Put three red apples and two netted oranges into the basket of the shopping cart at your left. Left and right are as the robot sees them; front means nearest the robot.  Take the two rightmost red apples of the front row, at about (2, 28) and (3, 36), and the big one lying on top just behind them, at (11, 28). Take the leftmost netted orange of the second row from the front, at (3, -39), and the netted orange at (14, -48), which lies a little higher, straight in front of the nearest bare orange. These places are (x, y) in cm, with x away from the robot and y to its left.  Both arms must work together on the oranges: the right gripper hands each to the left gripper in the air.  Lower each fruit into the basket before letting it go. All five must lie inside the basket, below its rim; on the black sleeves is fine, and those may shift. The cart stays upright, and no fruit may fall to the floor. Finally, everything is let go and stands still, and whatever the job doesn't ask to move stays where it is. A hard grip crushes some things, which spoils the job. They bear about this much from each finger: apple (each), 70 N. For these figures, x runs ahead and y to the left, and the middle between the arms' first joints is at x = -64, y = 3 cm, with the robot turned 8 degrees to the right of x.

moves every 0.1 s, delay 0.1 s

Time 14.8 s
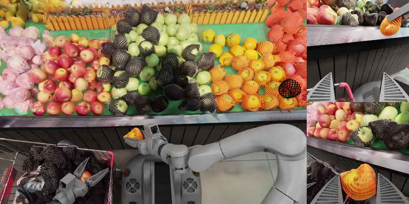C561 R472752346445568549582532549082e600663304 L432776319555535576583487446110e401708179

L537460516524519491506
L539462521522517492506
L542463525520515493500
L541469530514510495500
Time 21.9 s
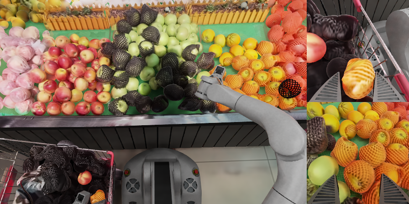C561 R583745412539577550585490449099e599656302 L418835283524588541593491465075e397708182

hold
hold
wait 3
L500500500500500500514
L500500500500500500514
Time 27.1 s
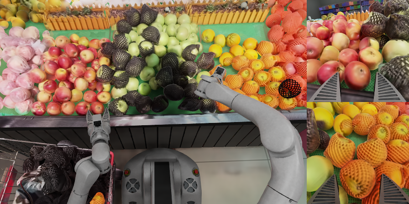C561 R586752414542578547583489445099e596661305 L424759382475543587597514521079e407746242

R502508504 L498506509
R502506504 L497503507e512509503
R501506503 L497503506e514510502
R502505502 L500506504500499499500
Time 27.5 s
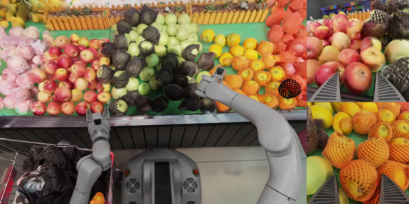C561 R586754415541578547582490444099e596663306 L423761385474542587597514522079e409748243

R502505502 L499504503
R503505502 L498503503
R504506502 L498502504
R504506502 L498503504e507505502
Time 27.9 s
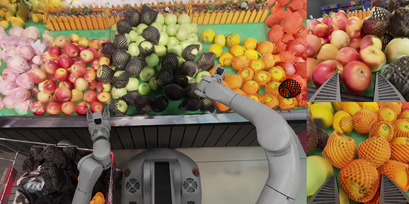C561 R586755416541578547582490444099e595664306 L423762386474542587597513523079e411749244

R504504501500500499492 L498502503500499500492e507505502
R503503500500500499492 L499502500499500500492
R503503500500500499484 L499501500499500500484
R503502500500500499484 L500502500500500500484
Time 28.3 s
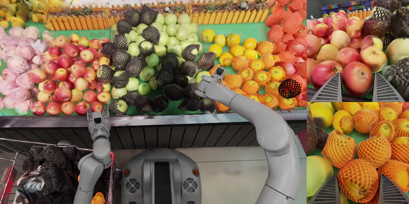C561 R586756416541578547583490444094e595664306 L422762387474542587596513523072e412750244

R503502500500500499484 L500501500500500500484
R503502500500500500484 L500501500500500500492
R503502500500500500492 L500501500500500500492
R503502500500500499492 L500501500500500500492
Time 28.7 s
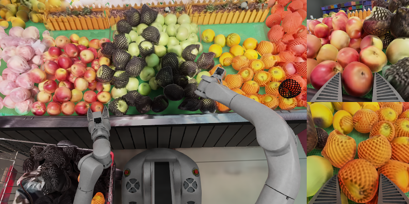C561 R586756416541578547583490444091e595664306 L422762387474542587596513523071e412750244

R503502500500500499492
R503502500
R503502500
R503502500
R503502500
R503502499
R503502499
R503502500
R503497500 L497498500
R503492499 L495495501
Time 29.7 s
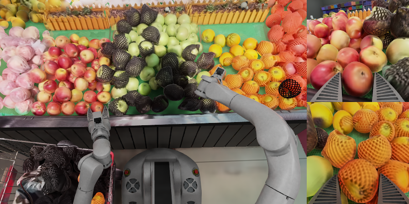C561 R586756416541578547583490444091e595664306 L422762387474542587596513523071e412750244

R502485499 L496492501
R502479500 L498489501
R501467501 L499485501
R500456502 L499481500e510504510
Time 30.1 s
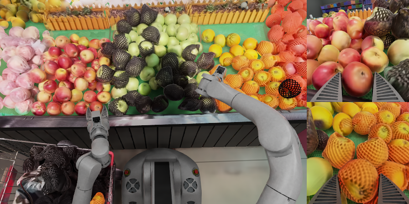C561 R587751415541579546583489445091e596661305 L421761387474543586596513523071e412750245

R499452499 L500477500e509504509
R500452495502498500490 L501474500501502499490
R500462480502495500490 L498466494503506497490
R499471468502492500490 L495460488505509496490
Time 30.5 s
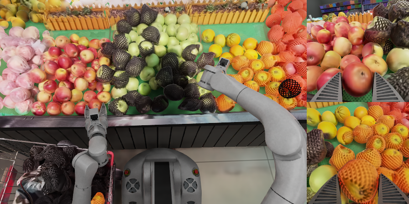C561 R584735411538579548585490448091e599650299 L421751386478543588598510519071e412750245

R499476456504490500490 L485475466504507499490
R497476450505488502490 L477492447502505501490
R493478450505488503490 L475503437501504501490e468467402
R491479455505488503490 L475504436501504500490e476456392
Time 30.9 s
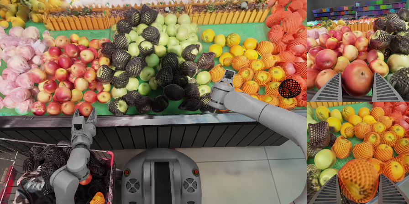C561 R583729391529578555592492462091e613642282 L411743369486538592599507513071e406743223

R485483460505488503490e525488452 L476508435500505501490
R480486462504488503490e519489455 L477512434500505501490
R466487465505486504490 L477520434497506501490
R455493464504484505490 L476525434494507501490
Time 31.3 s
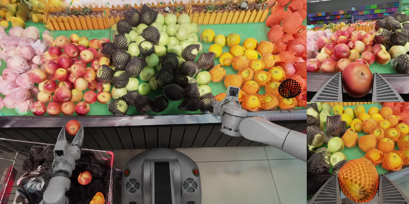C561 R575726374516577562598498478091e623641267 L401744345492536593600509505070e406726187

R443503467503484506490 L476533438491509502490
R438507474502485507490 L475540441489510503490
R435513481501486507490 L477546446486512505490
R434516486501486507490 L480549450484513506490e490454490
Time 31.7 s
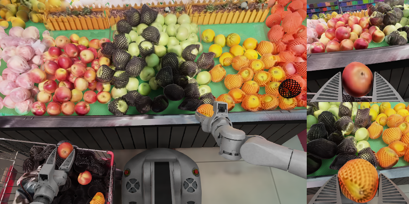C561 R551729362495576565600507499091e626643264 L392758322504549587599512488070e412707168

R434520487501487507490 L482551453483514506490
R434521487500487506490e482497532 L483551454483515506490
R433522486500487506490e479499537 L483550455483515506490
R433523486500487506490 L483549456483515506490e483491513
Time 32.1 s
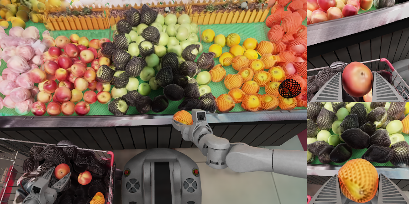C561 R524735357476574563597516518091e620643275 L385779303516569571593514465070e406695169

R433524485499487506490 L484550457484515506490e484500515
R433524485499487506490 L484547460485515505490
R434523487500487506490e475524541 L486548465487514505490
R433522487500487506490e474531540 L487550468488512505490e485509519
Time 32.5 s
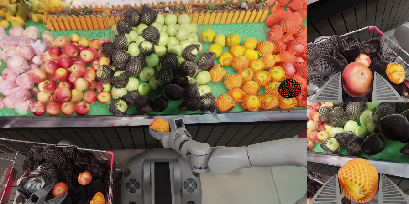C561 R497743351459571557590524535091e610647289 L378799285522584549583511445070e399693175

R441523487499489506490 L492549480492508503490e491520515
R447520488499490506490 L496546495497504501490
R459513491500492504490 L498540503
R469509494500494503490 L497535506
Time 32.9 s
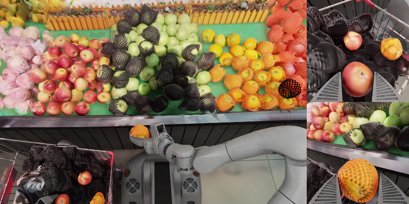C561 R477750346447569550583531546091e601655300 L376820277524589540578507438070e395699181

R483503498501497502490e494513508 L498528506
R493499501e500510503 L498522506
R499499502 L498517506
R499499501 L498515506
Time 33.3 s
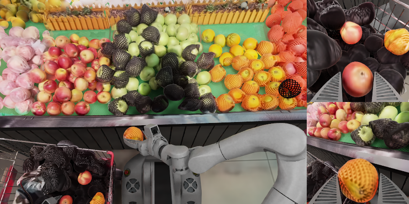C561 R473751345445568548581532548091e599659303 L376830278524589540578507438070e394704184

R498498501 L499508505
R498498502 L499501505
R499498501 L499498504
L499499504
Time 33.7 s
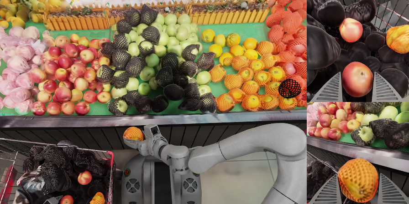C561 R472751345445568549581532549091e599659303 L376833278524589540578507438070e394706186

L500499503
L500499502
hold
hold
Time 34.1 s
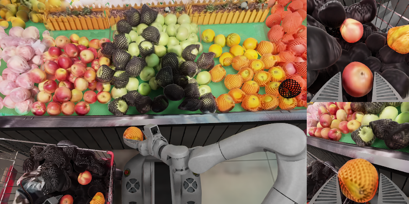C561 R472751345444568549581532549091e599659303 L376833279523588540578508438070e394706186

L500499501500500500514
L500499501500500500514
L500500500500500500511
hold
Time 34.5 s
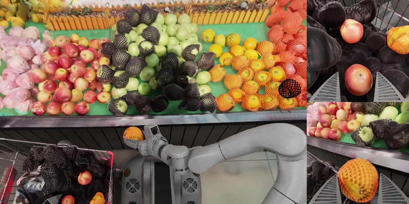C561 R472751345444567549581532549091e599659303 L376833279523588541578508438081e394706186

hold
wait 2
L500488500
L500476500
L502461497
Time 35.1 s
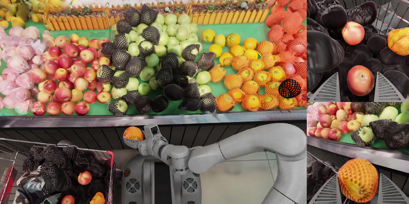C561 R472751345444567549581532549091e599659303 L375829280523588541578509437081e394704185

L503451495
L512444499501501497500
L520443503503502494500
L533451513507503489508
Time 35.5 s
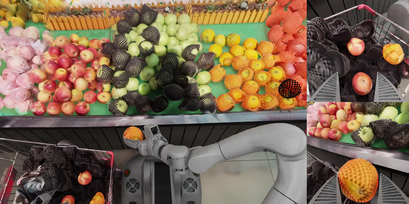C561 R472751345444567549581532549091e599659303 L379804283527586544577509436081e396697179

L544460521511504486508
L550464529514505484511
L551464533515505484508
L551466534515505483510e497511507
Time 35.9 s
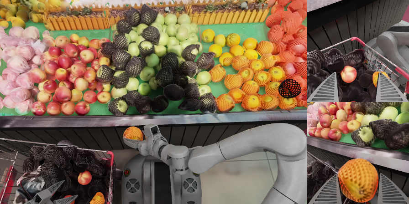C561 R472751345444567549581532549091e599659303 L398790293547569555574503433093e398699177

L551466533515505483507e494508511
L549468532515505484510
L549467533515505484507
L549465534516505483510e493521520
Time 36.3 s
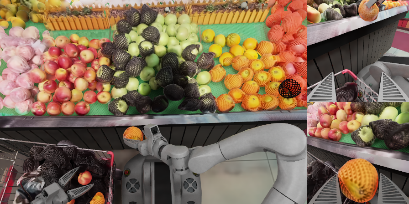C561 R472751345444567549581532549091e599659303 L419777306565544563570500428104e397705181

L550464534516505483507e491521524
L547467533515505485509
L547466535514505486507
L545469536512504488507
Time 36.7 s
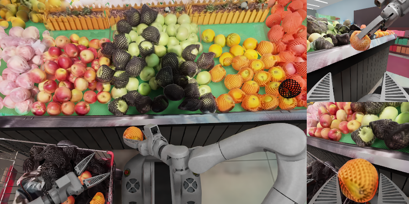C561 R472751345444567549581532549091e599659303 L441765319576514563564499423114e396716190

L543472536511503490505
L541479534507502494500e495516528
L538483534504501497500e494510526
L537488530
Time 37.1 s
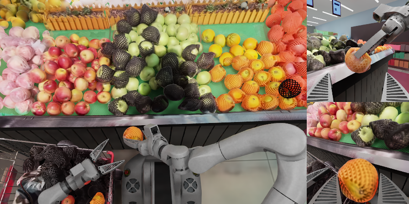C561 R472751345444567549581532549091e599659303 L458757333578501562562501422118e395725200

L536492528
L529495523
L523497519
L519499516
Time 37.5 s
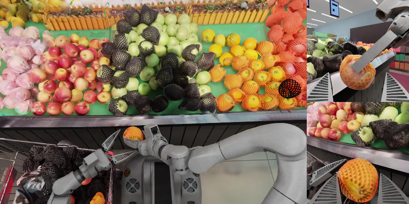C561 R472751345444567549581532549091e599659303 L469756342579500562562501421118e394728208

L518499514
L510499508500500500492
L503499503500500500492
L501501501500500500484
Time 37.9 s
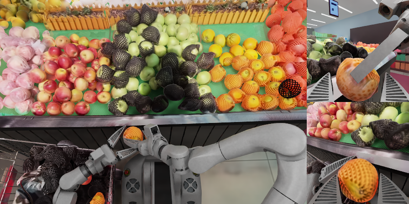C561 R472751345444567549581532549091e599659303 L474755346579500562562501421110e395730211

L501502500500500500484
L500502500500500500484
L500501499500500500484
L500501500500500500484
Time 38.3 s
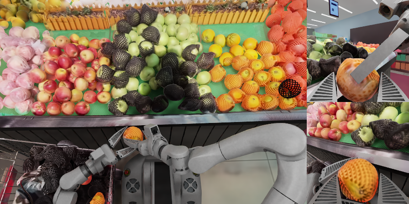C561 R472751345444567549581532549091e599659303 L474755346579500562562501421097e395731211

L500501500500500500484
L500501500500500501492
L500501500500500501492
L500501500500500500492
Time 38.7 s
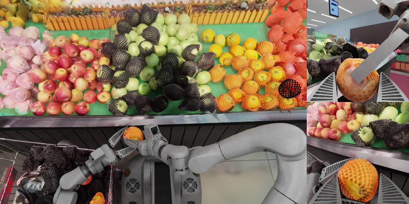C561 R472751345444567549581532549090e599659303 L474755346579500562562502421096e395731211

hold
hold
hold
R500500500500500500524
R500500500500500500524
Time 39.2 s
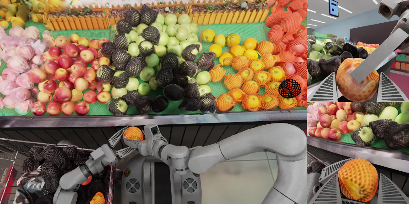C561 R472751345445567549581532549093e599659303 L474755346579500562562502421096e395731211

R500500500500500500517
hold
hold
hold
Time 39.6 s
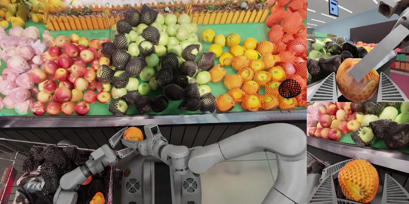C561 R472751345444567549581532549112e600658302 L474756346579500562562501421096e395731211

hold
R507491493
R515482487
R528471479
R539466475
R554469492501504498500e554501449 L492505494
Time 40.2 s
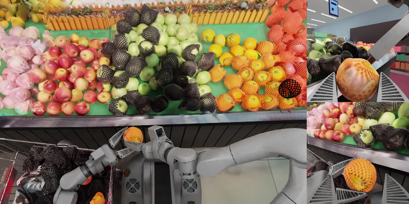C561 R481740337444567548581532550112e610656293 L474756346579500562562501421096e395730211

R565475511503506496500e555517443 L484511487
R563483520503506496500 L473521479498500502490
R556486521503506497500 L465527473496499505490
R543489518502505498500 L459533468492499511490
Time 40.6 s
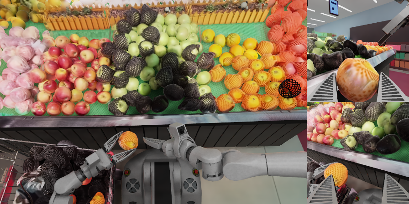C561 R504733343451568555586525545112e627660275 L464761339578503562562502422096e394726206

R532492514502503499500 L456536463488500515490
R517497507 L457540460485501518490
R506500502 L458541458484501519490
R501502499 L458540458484501520490
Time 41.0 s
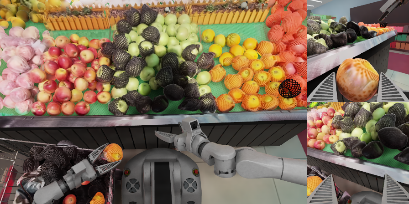C561 R512730347453567558587524543112e632665267 L444773326573531560562505422096e390712197

R501503498 L458540457484500520490
R501503498 L458540457484500519490
R501504498e498492501 L457539458484500519490
R500503498e498490501 L455537459484500519490
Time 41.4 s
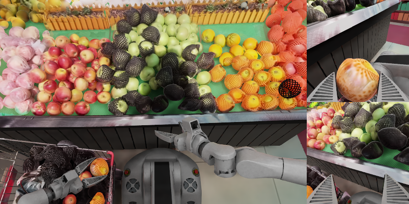C561 R512732346453568557587524543112e632664266 L424787311560562551561507421096e389698191

R500497502 L455536459484500519490
L455536459484500519490e502489494
L456535460485500519490e502496495
R500502499 L460535469488499517490
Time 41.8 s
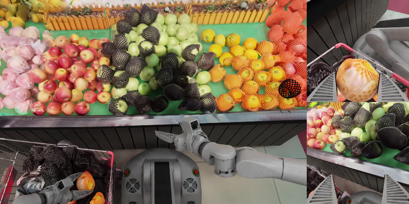C561 R512731347453567558587524543112e632663266 L405801295539585536559506419096e388691190

L465538473490499515490
Re498491501 L478545481493500509490e498514508
Re498490501 L489547490496500504490e499524509
R500497501 L495539502
